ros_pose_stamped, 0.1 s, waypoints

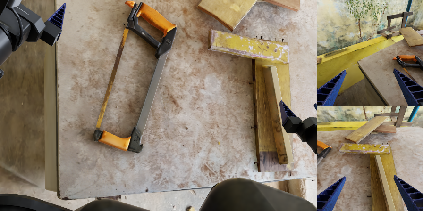R 435 -316 200, 78 22 -59, 29 -96 2, 103. L 440 332 197, 94 -23 -26, -24 -97 0, 103. Camera 83 238 863, 30 -28 -91, 25 -90 36
right_pose: {position: {x: 0.4346, y: -0.3158, z: 0.1999}, orientation: {x: -0.881, y: -0.132, z: -0.451, w: 0.059}}
right_gripper: {position: 0.1034}
left_pose: {position: {x: 0.4400, y: 0.3318, z: 0.1975}, orientation: {x: 0.789, y: -0.097, z: 0.602, w: 0.073}}
left_gripper: {position: 0.1034}

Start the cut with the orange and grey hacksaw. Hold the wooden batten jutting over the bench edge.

right_pose: {position: {x: 0.4336, y: -0.3185, z: 0.1962}, orientation: {x: -0.881, y: -0.132, z: -0.451, w: 0.059}}
left_pose: {position: {x: 0.4429, y: 0.3223, z: 0.1957}, orientation: {x: 0.789, y: -0.097, z: 0.602, w: 0.073}}
left_gripper: {position: 0.0633}
